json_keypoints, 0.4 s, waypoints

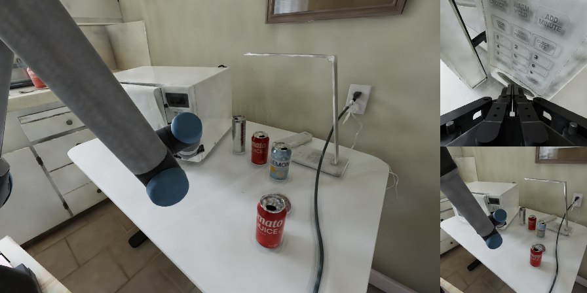R 561 86 52, 40 57 -72, 82 -57 0, 1. Camera 153 -425 455, 66 56 -50, 62 -78 -5
{"arm": {"points": [513.1, 17.8, 138.5, 551.8, 92.5, 52.2, 569.3, 80.4, 52.2]}}

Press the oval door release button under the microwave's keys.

{"arm": {"points": [500.3, 10.4, 141.2, 539.6, 84.5, 54.8, 556.1, 73.2, 54.9]}}
